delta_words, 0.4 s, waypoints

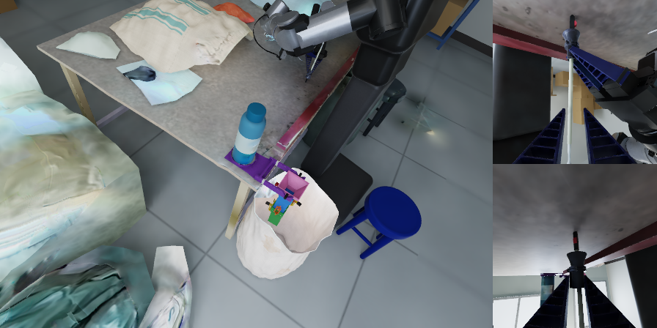R 460 794 1170, -15 68 -71, 97 -2 -22, 22. L 444 706 1167, 82 58 3, -3 -1 100, 27. Camera 868, 14 81 57, 99 -17 0

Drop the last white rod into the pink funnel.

R down 10 tipaway 0 close 22 L right 16 up 11 away 1 tipaway 0 open 1
